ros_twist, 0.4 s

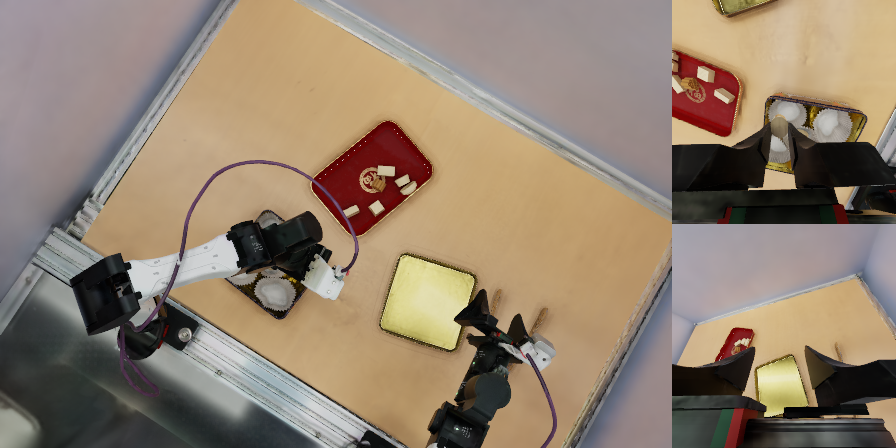R 361 -277 235, 98 6 -20, -2 -94 -34, 81. L 264 81 92, 15 -49 -86, -99 -7 -13, 27. Camera 183 -42 1485, 12 8 -99, 52 -85 0

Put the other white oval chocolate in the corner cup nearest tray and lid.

right_twist: {linear: {x: 0.000, y: 0.000, z: 0.000}, angular: {x: 0.00, y: 0.00, z: 0.00}}
right_gripper: {position: 0.081}
left_twist: {linear: {x: -0.001, y: 0.002, z: -0.069}, angular: {x: 0.13, y: 0.18, z: 0.00}}
left_gripper: {position: 0.014}
